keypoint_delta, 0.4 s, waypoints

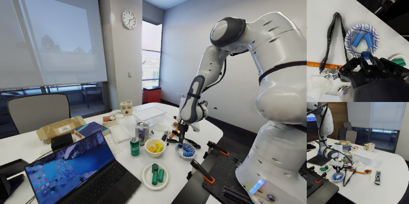R 213 539 608, -4 99 -14, -35 -14 -93, 28. Camera 612, 1 34 94, 100 -3 0

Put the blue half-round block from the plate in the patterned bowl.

R503501500495496473515504525
